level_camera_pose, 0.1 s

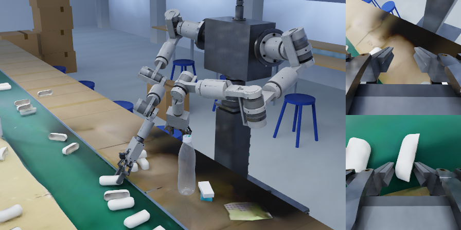R -253 920 1661, -49 83 -25, -33 9 94, 45. L 22 719 1697, 1 77 64, 94 21 -27, 45. Camera 926, 0 34 94, 100 0 0
R437730665451583475467509594045 L506680674501577564594521473045

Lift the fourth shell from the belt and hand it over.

R435730668455586476458503591044 L506680675501577564594521473046
